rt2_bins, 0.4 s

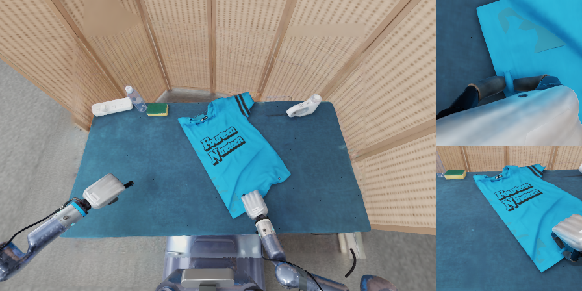R 269 -167 17, 0 0 -100, 96 28 0, 8, tips 15 97 116, 1 107 146, -5 80 82, -21 79 76, -36 78 70. L 301 358 158, 5 -3 -100, 78 -62 6, 54, tips -9 83 135, 3 132 153, 12 75 84, 26 81 77, 40 82 66. Camera 227 -18 859, 37 0 -93, 2 -100 1

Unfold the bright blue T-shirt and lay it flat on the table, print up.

0 135 135 128 126 128 120 255 128 128 128 128 128 128 128 128 128 128 128 128 128 128 128 128 128 128 128 128 128 103 128 128 128 128 128 128 128 128 128 128 128 128 128 128 128
